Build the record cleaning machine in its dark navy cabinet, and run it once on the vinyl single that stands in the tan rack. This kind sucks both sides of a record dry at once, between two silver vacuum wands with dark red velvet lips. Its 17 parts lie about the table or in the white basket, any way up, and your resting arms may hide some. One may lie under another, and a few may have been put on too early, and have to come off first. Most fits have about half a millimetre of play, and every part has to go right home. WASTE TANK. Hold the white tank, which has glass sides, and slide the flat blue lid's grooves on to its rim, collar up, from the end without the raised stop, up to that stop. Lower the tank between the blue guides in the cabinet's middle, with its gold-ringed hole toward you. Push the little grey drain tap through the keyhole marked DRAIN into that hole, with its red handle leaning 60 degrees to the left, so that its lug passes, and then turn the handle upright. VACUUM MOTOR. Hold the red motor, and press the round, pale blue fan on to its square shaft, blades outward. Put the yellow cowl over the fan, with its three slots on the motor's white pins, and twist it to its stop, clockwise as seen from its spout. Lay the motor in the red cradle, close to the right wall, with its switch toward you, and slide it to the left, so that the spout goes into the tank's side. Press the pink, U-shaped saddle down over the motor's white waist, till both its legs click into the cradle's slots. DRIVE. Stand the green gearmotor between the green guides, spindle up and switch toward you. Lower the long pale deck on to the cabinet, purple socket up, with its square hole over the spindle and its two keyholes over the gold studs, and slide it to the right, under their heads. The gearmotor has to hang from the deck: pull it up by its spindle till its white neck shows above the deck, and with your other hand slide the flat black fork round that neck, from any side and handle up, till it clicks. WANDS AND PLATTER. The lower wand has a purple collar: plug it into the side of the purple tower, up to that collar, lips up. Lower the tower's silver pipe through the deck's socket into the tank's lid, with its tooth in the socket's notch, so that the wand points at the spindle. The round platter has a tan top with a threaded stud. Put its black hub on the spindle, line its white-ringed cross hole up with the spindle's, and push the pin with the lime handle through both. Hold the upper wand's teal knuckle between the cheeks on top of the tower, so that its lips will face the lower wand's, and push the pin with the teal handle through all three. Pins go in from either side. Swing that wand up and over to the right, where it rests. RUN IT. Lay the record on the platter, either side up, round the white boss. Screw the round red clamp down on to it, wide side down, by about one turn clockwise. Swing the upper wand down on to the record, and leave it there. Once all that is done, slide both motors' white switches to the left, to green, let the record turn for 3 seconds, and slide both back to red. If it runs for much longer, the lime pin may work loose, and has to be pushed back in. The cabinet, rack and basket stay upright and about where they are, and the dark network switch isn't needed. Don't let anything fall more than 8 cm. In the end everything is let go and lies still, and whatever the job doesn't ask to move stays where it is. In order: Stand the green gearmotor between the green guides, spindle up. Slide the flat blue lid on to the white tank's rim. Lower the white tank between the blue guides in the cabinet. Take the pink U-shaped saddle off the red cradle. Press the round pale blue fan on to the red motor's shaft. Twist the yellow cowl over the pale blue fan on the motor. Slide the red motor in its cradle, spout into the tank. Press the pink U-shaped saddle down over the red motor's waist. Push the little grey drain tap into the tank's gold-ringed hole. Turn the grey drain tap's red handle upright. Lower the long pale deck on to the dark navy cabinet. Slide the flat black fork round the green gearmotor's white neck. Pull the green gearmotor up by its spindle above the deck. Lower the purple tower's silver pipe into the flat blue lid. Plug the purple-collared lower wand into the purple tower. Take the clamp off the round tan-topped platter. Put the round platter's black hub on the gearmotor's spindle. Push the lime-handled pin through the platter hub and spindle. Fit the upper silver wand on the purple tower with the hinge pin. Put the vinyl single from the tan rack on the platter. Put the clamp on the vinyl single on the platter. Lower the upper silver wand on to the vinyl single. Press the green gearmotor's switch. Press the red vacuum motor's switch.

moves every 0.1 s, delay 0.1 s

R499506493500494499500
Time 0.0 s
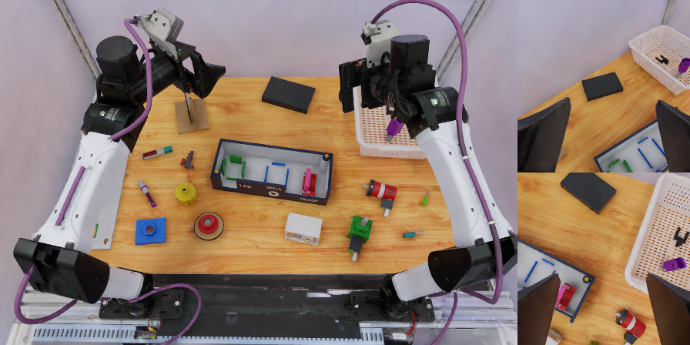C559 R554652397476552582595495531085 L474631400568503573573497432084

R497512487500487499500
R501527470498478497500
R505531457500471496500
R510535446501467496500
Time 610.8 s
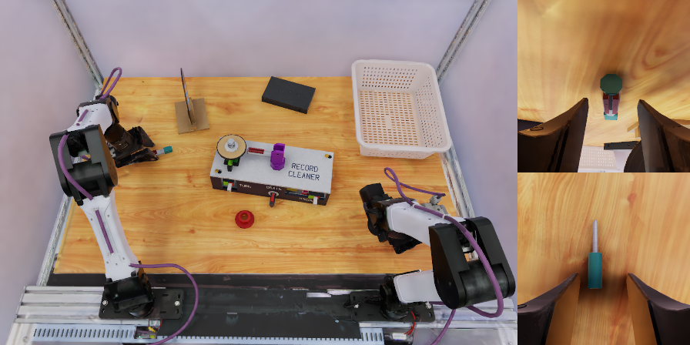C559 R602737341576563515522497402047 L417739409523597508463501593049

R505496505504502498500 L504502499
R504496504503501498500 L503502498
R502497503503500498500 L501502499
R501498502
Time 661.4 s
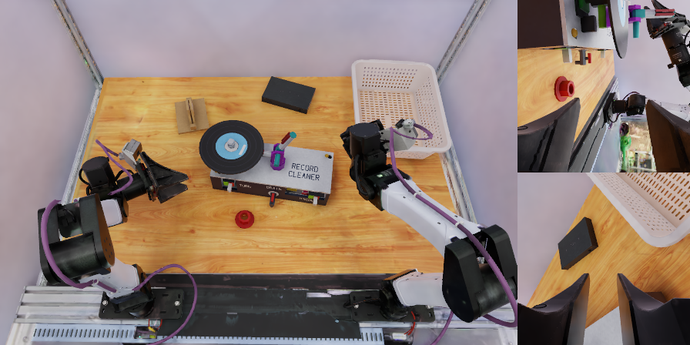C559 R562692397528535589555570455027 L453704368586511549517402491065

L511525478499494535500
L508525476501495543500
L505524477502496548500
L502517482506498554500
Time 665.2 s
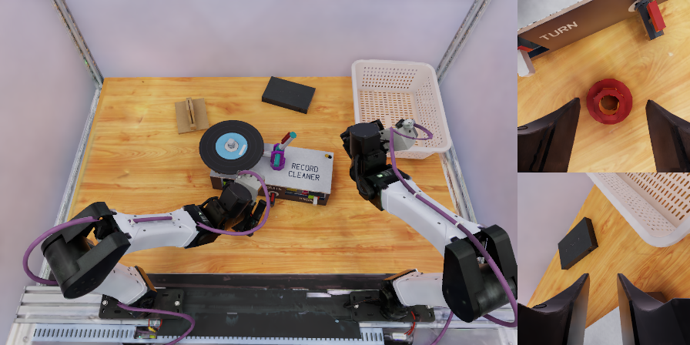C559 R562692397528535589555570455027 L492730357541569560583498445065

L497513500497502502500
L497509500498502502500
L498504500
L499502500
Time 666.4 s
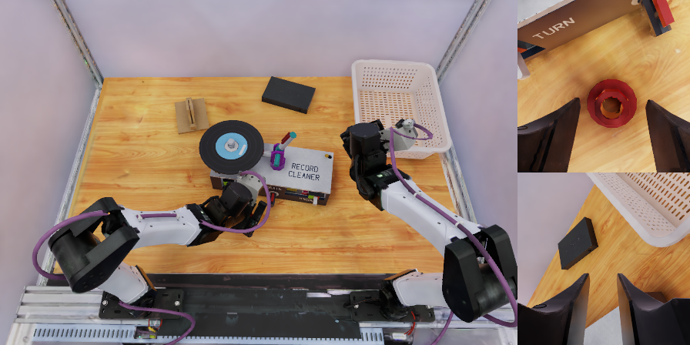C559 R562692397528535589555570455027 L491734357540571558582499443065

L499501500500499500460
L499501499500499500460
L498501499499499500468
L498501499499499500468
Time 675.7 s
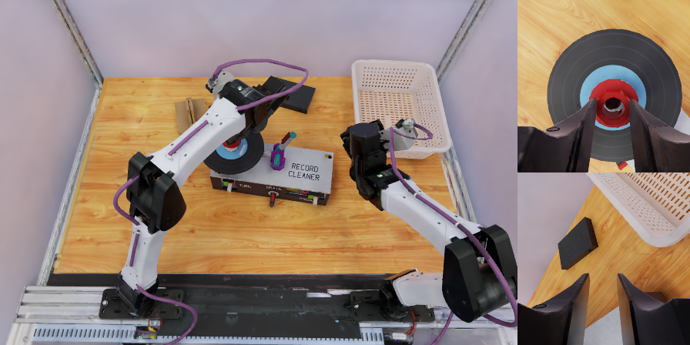C559 R562692397528535589555570455027 L479691396458571556580500560032

L500508498
L500505499
L500503499
L500503498
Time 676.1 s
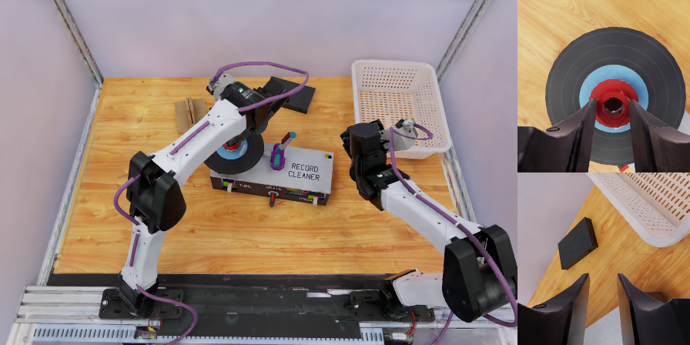C559 R562692397528535589555570455027 L479693396457571556580501560032

L500502498
L500502498
L501499498
L501497499
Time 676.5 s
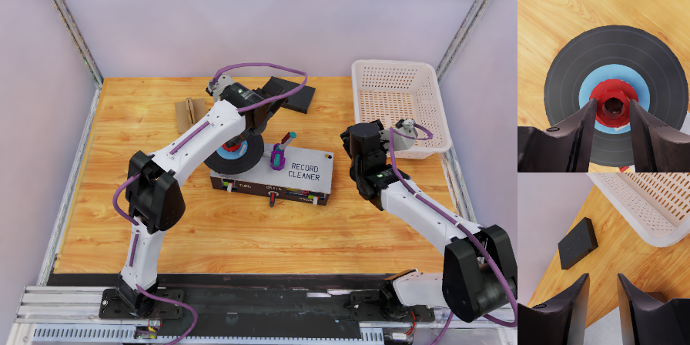C559 R562692397528535589555570455027 L479694396458572555580501560032

L501497499
hold
hold
hold
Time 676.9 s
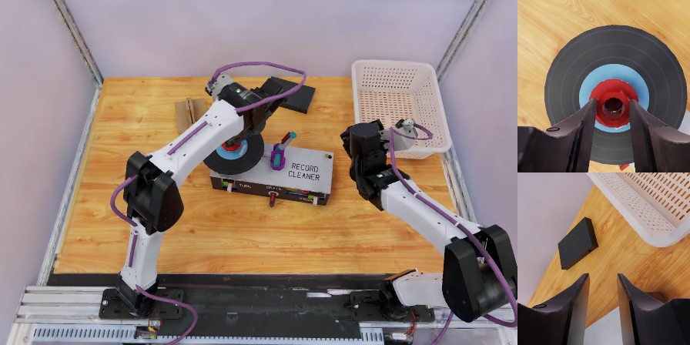C559 R562692397528535589555570455027 L479694396459573555580500560032

L501502500
L502505501
L502507502501500499490
L501510501500500500490
L501512500
L500511500
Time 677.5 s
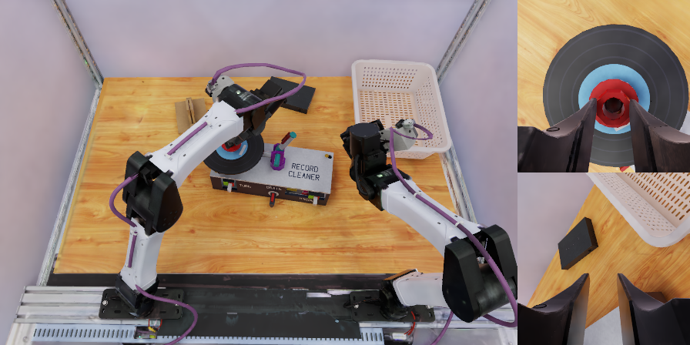C559 R562692397528535589555570455027 L479695396459573555580500559032

L500509500
L500505500
L500505500
L500505500
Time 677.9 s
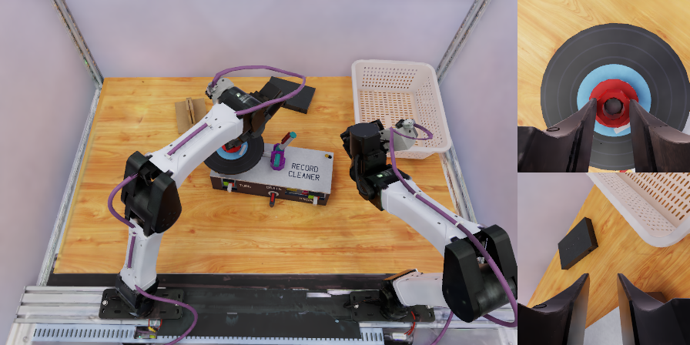C559 R562692397528535589555570455027 L479696396460573556581499559032

L500505500
L500505500
L500505500
L500505500
L500505500
L500505500
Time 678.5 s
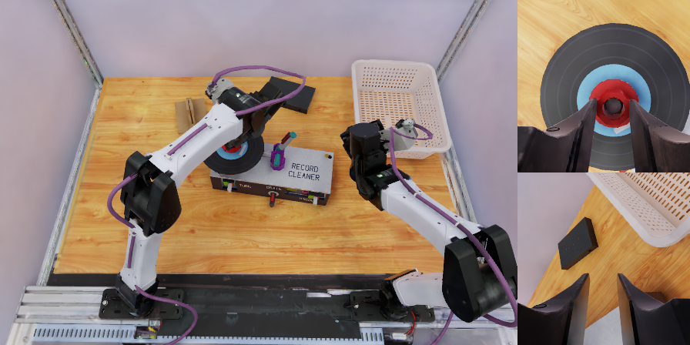C559 R562692397528535589555570455027 L479696396460573556581499559032

L500500500500500500490
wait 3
L509498506502518500490
L517495513503536499490
L518496511503547499490
L519496510502551500490
L518497506502552500490
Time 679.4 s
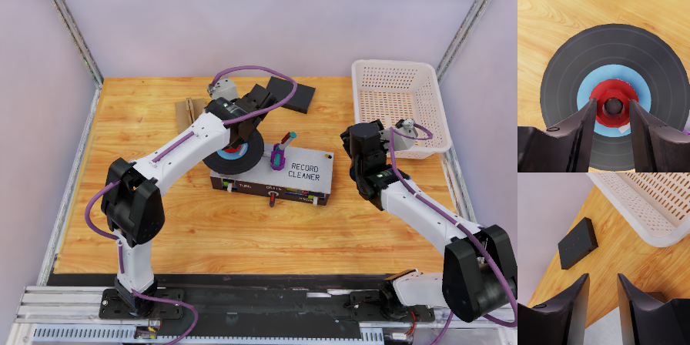C559 R562692397528535589555570455027 L479696396476572565593498537032

L518497504501552501490
L517498501501553501490
L517499499501553501490
L516499496501553501490
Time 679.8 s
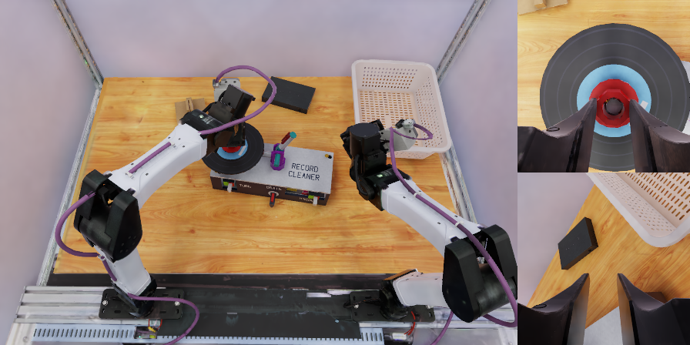C559 R562692397528535589555570455027 L481696397506572569600498493032

L515500493501553501490
L513501491501552501490
L511502489501552501490
L510502487500552501490
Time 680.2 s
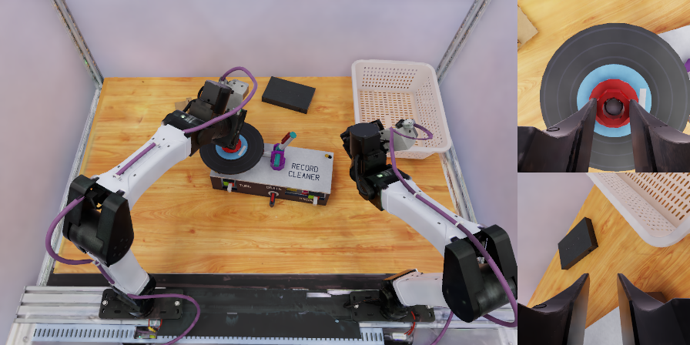C559 R562692397528535589555570455027 L482697396535572559587498451032

L508503485500552501490
L507503484499551501490
L505504484497551501490
L503504482496550501490
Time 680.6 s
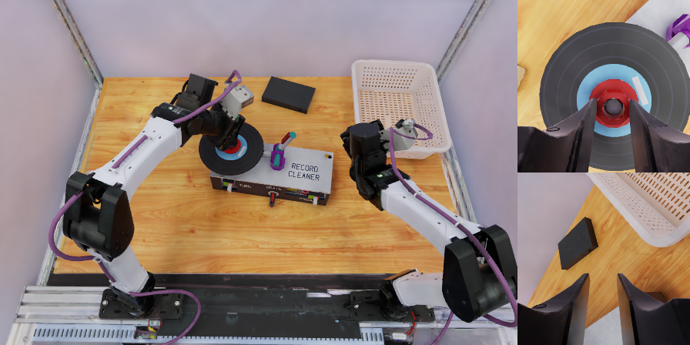C559 R562692397528535589555570455027 L483697395557572540557500418032

L501504480495550500490
L499503476494550500490
L497502474493550500490
L499501485495545500490
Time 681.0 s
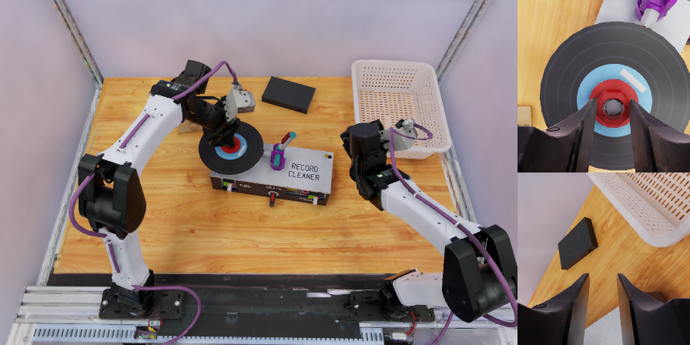C559 R562692397528535589555570455027 L483697394567573511516500401033

L501500496498539499490
L500499496498527498490
L498499495499517498490
L498499496500509497490
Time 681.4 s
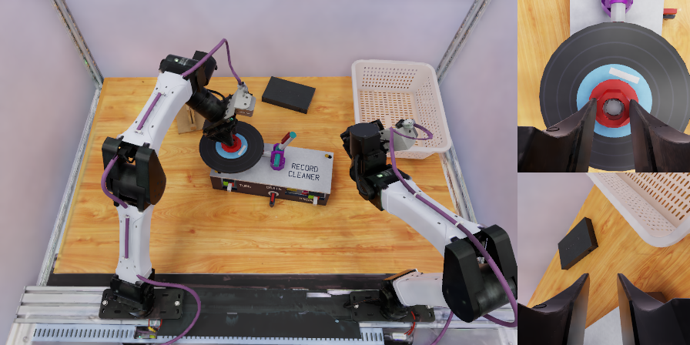C559 R562692397528535589555570455027 L484697394566574486482497402033

L499499498500505498490
L500499500499502498490
hold
hold
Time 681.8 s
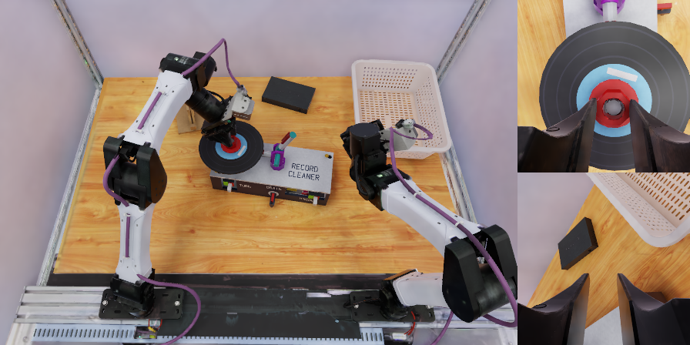C559 R562692397528535589555570455027 L484697393566573483476499403033

L500499500498500498516
L500499500499500499516
L501499500500500499515
L502499499
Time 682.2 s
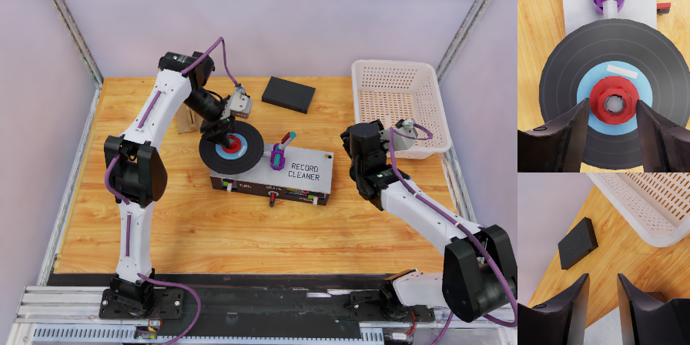C559 R562692397528535589555570455027 L483697394566573482476498403046

L504498498
L504498498
L504498498
L503498499
L502498499
L502498499
L502498499
L501499499
L501499499
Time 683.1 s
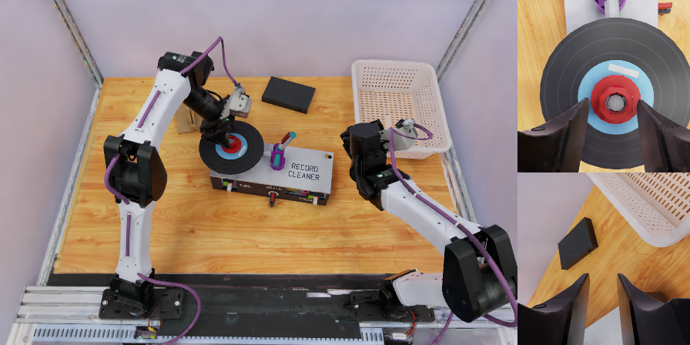C559 R562692397528535589555570455027 L483697394567572483477498403047

L501498498
L501497499
L500497499
L500497499
L500497499
L500497499
L500498500
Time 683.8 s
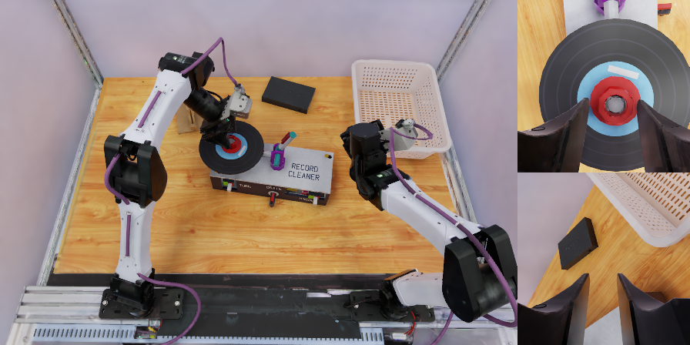C559 R562692397528535589555570455027 L483698394567572483476498403047

hold
hold
hold
hold
L501496509501490501516
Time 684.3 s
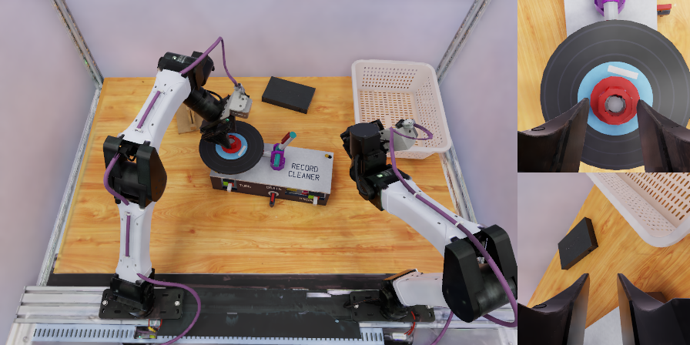C559 R562692397528535589555570455027 L483697393567572483476499403047

L503492517502480501516
L503488522502462500512
L501484525503448499500
L496486525502437500500
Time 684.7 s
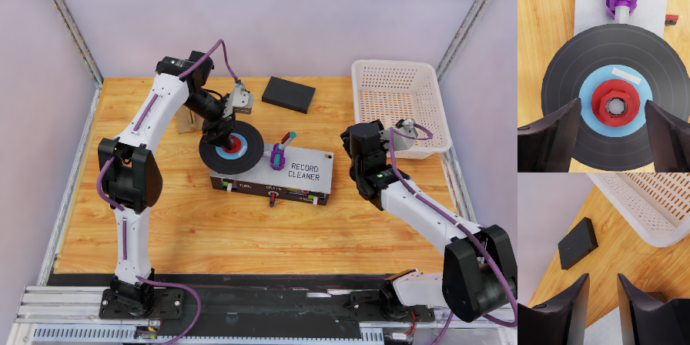C559 R562692397528535589555570455027 L484696393569572493494496400063

L494485530504430500500
L491490532503424500500
L487497530502420500500
L482501527502417500500
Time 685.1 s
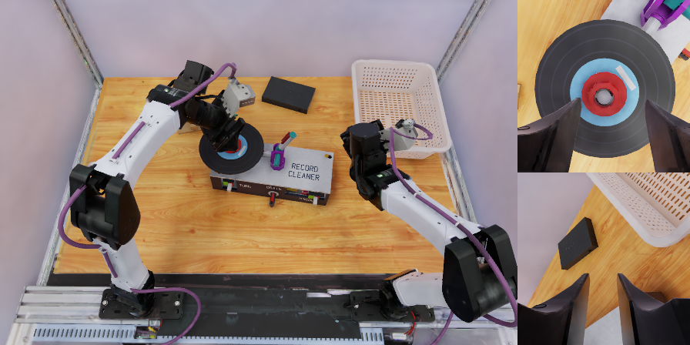C559 R562692397528535589555570455027 L483693392560574530549495413063

L478501524503415501500
L476501521504415502500
L473501516505415503500
L472502512506418504500
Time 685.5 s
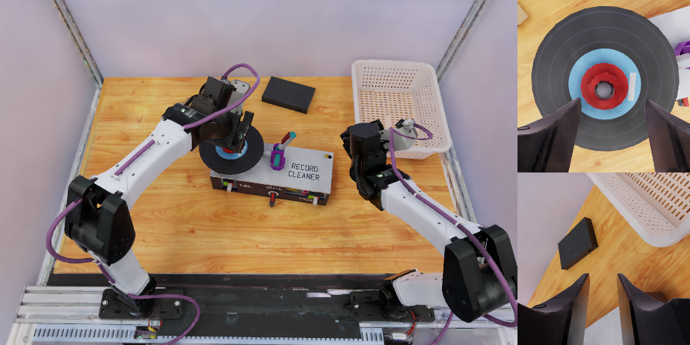C559 R562692397528535589555570455027 L482695392526578557593495463063

L472503511505421506500
L477504513505430506500
L480506513505438507500
L483508512505458507487
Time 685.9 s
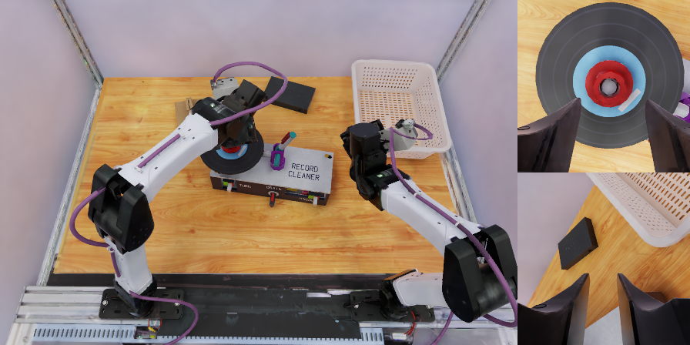C559 R562692397528535589555570455027 L482695393487579560596496527063

L486508512505475507487
L485506509505487508490
L487501511506492508500
L488501512506494508500
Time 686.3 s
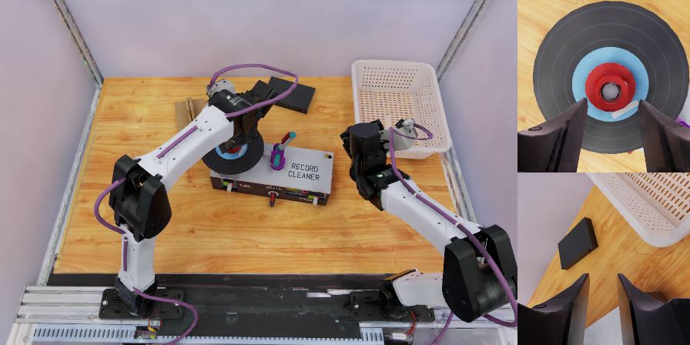C559 R562692397528535589555570455027 L482697393474580555588496548050

L489501512505495509500
L489501512505495509500
L489501512505495509500
L490501511505496508500
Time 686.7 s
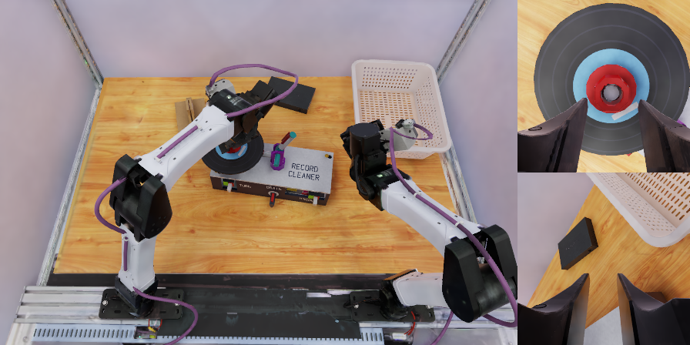C559 R562692397528535589555570455027 L481697394473579555587496549050

L491499509504497506500
L493496506504498505500
L495495505503498503500
L497497503
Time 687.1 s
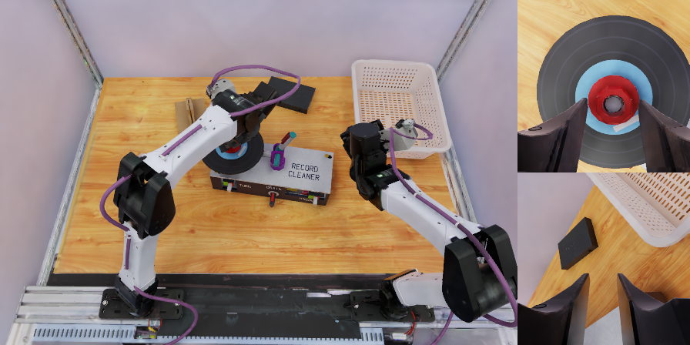C559 R562692397528535589555570455027 L479698396466576556586500552050

hold
L499502499
L500502499
hold
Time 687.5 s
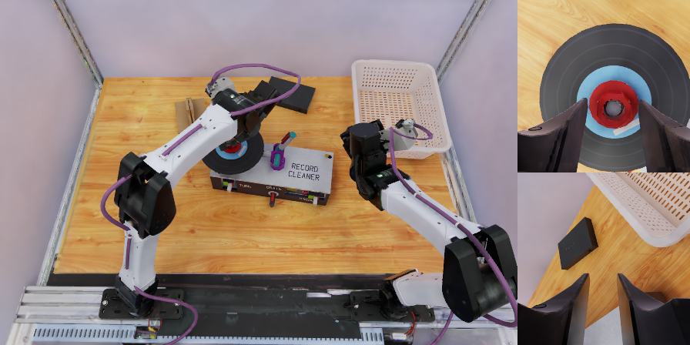C559 R562692397528535589555570455027 L479697397465574557585500553050

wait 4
L500501499500501499460
L500500499500501499460
L500501499500501499460
L501501499500501499467
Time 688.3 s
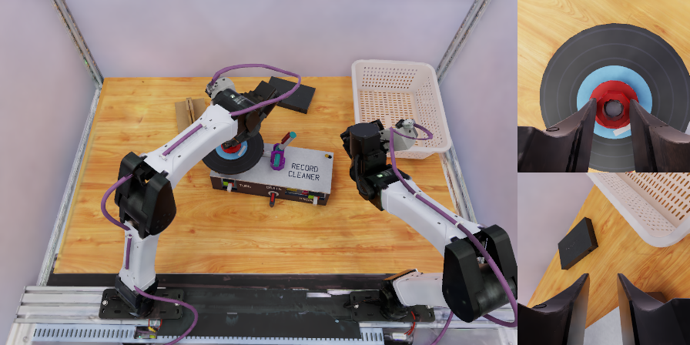C559 R562692397528535589555570455027 L479697397465574557585500553033

L501501499500501499468
L501501499500501499468
hold
hold
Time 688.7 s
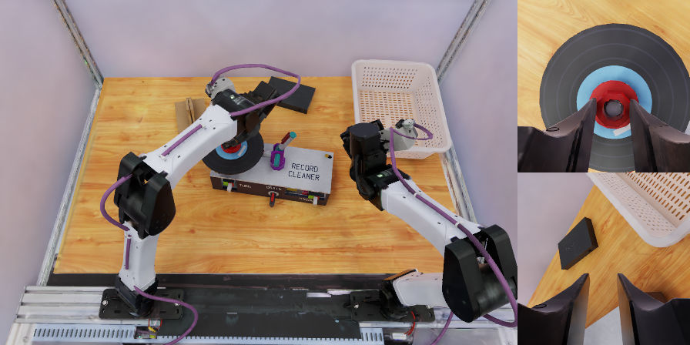C559 R562692397528535589555570455027 L479697397465574557585500553033

hold
hold
hold
hold
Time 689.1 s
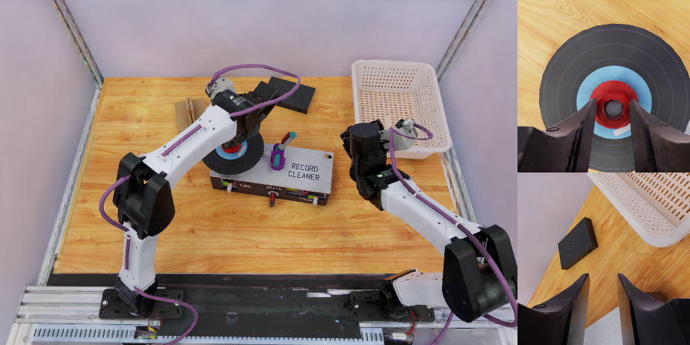C559 R562692397528535589555570455027 L479697397465574558585499552033

hold
L507499503500512499490
L512498507501524499490
L513498506501531499490
L513498506501534499490
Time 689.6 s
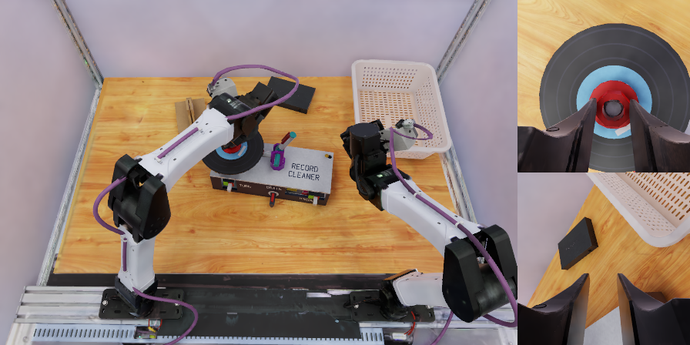C559 R562692397528535589555570455027 L479697397471573561590500543033

L513498504500535499490
L513498503500535499490
L513499502500535500490
L512499500501535500490
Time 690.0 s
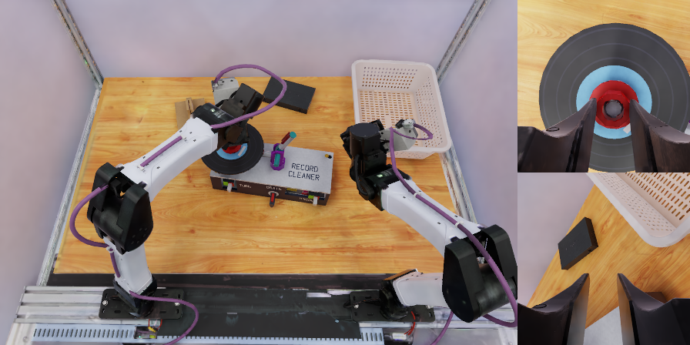C559 R562692397528535589555570455027 L480697397490574567599499515033

L512499499501535500490
L511500498500535500490
L511500497500535500490
L510500496500535500490
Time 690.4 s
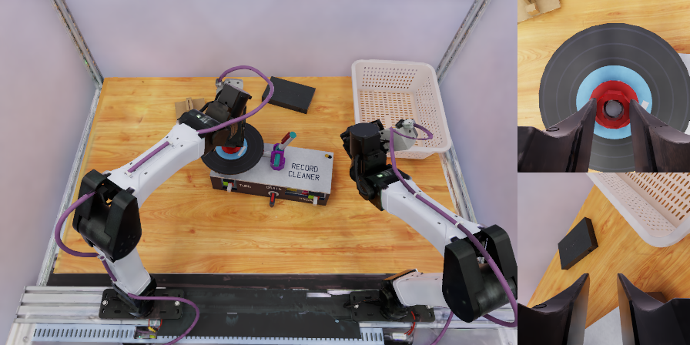C559 R562692397528535589555570455027 L481697397510573567599500485033

L510501495500535500490
L509501494499535500490
L509501492499535500490
L508501491499535500490
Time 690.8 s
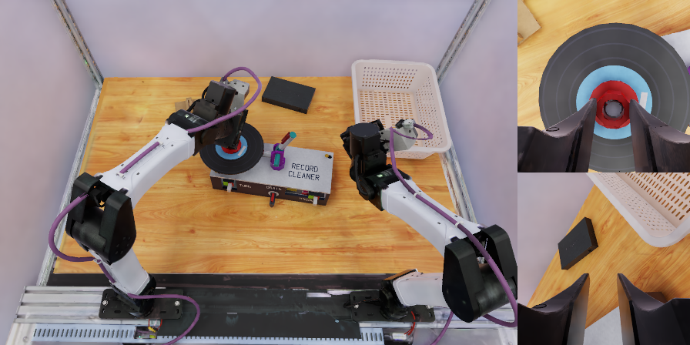C559 R562692397528535589555570455027 L482698397530574561590500457033

L507502490499535500490
L506502490499535500490
L505502489499535500490
L505503489498535500490
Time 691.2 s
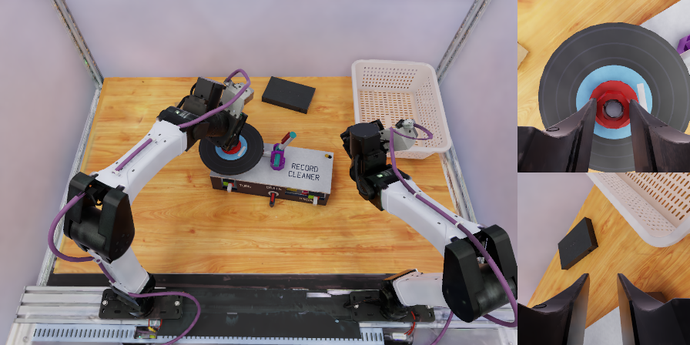C559 R562692397528535589555570455027 L483698396547573550573500432033

L504503489497534501490
L503503489496534501490
L502503488496534501490
L501503487496534501490
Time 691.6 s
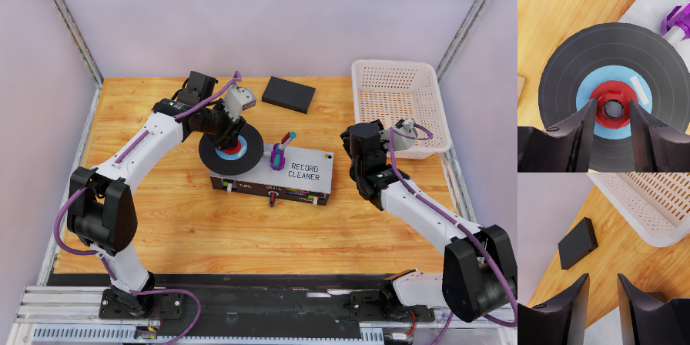C559 R562692397528535589555570455027 L483698395559573535550501413033

L500503486496534501490
L499503485496533501490
L498502484495533500490
L496502483495533500490
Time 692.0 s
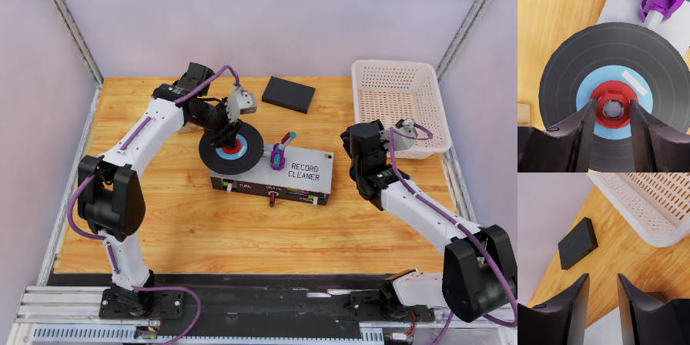C559 R562692397528535589555570455027 L484698394566573516521501402033

L496501482494533500490
L494501481494533500490
L496500489496529500490
L498500497497526500490
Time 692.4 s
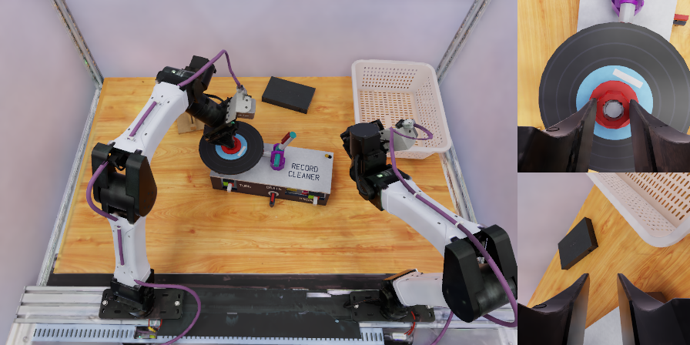C559 R562692397528535589555570455027 L484698393567574495491501400033

L498499498498518500490
L497500497498511499490
L497500496499506499490
L497500498499503499490
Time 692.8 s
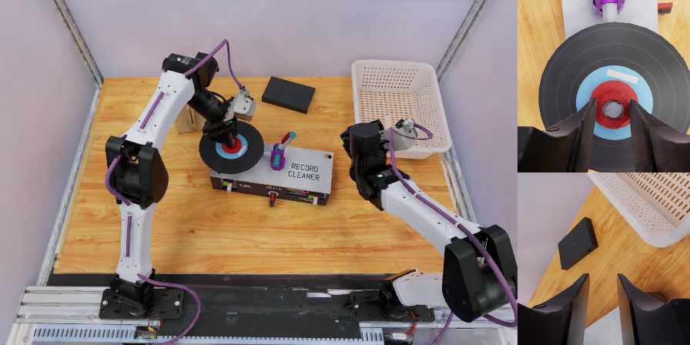C559 R562692397528535589555570455027 L484698393565574483475500403033

L498500499
L498500499
L498499499
hold
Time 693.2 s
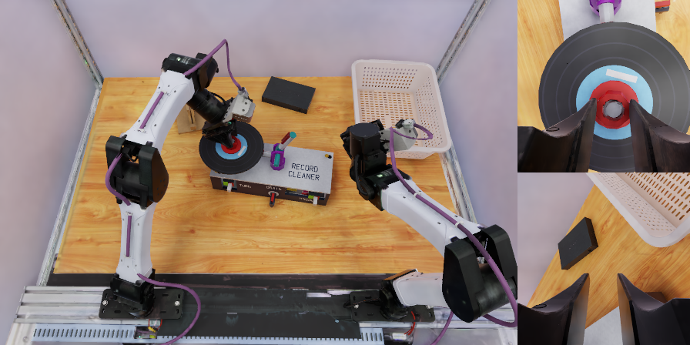C559 R562692397528535589555570455027 L484698393565574482472500404033

hold
hold
hold
L499500499499499500516
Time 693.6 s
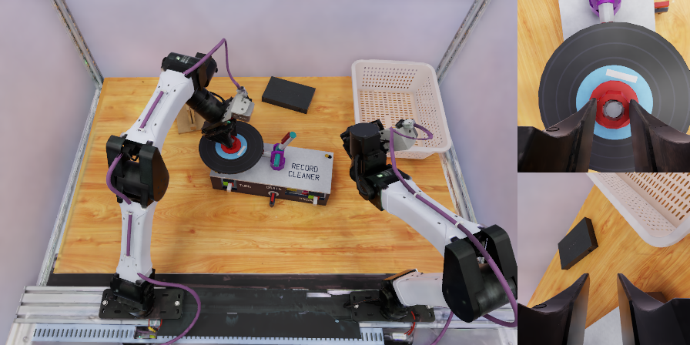C559 R562692397528535589555570455027 L484698393565573481472500404033

L499500499499499500516
L499500499499499500515
hold
L503500499
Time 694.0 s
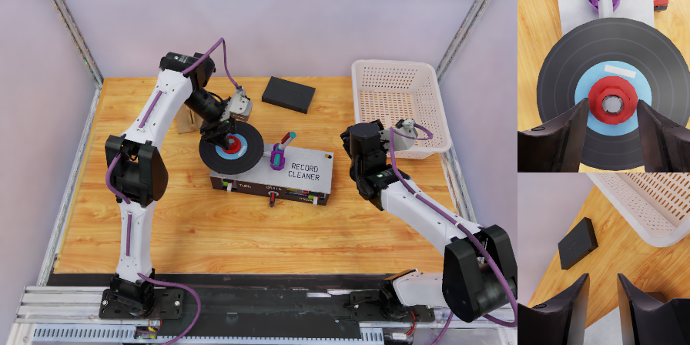C559 R562692397528535589555570455027 L483698393565573481473499404047

L503500499
L503500499
L503500500
L502500500
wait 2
L504495508501492500516
L505490515503485500516
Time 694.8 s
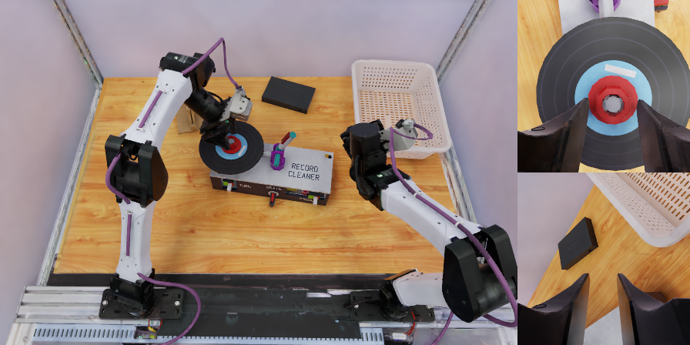C559 R562692397528535589555570455027 L483698393566573481474498403049

L506485520503468499512
L505479522505455498500
L501473520506445498500
L500467525509439498500
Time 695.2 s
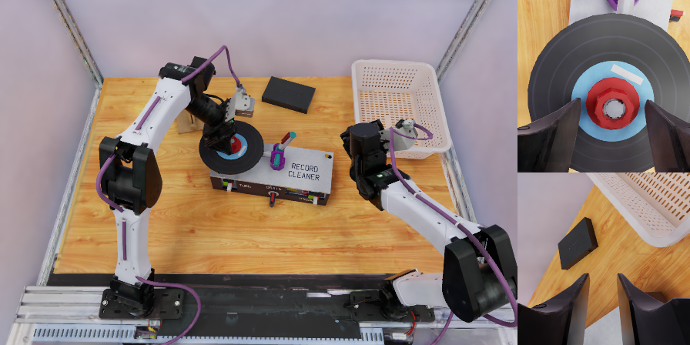C559 R562692397528535589555570455027 L483701394567574490495492400063

L498472528509433498500
L494481529508428498500
L491489526506426498500
L488490525507424498500
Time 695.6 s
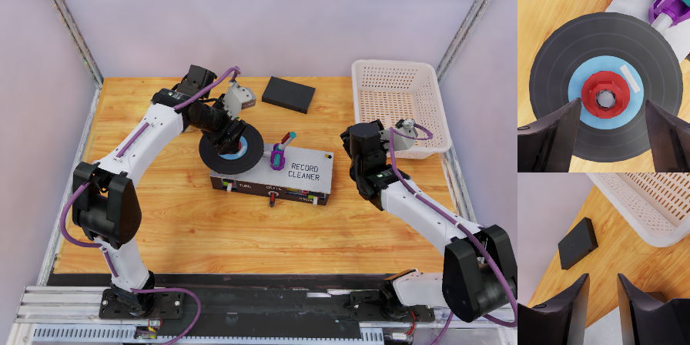C559 R562692397528535589555570455027 L483698393556577531554494416063

L490490523509431498500
L491490520509438499500
L494491517509459499486
L495493515509476499486
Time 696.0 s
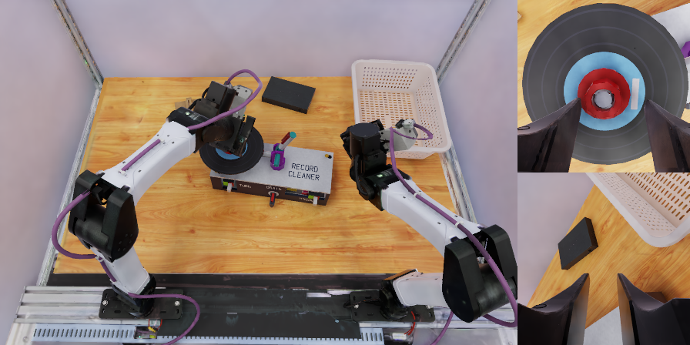C559 R562692397528535589555570455027 L483700393529579555590496458062

L494493515508487500490
L496493513507492500500
L497489513508494500500
L497489513508495500500
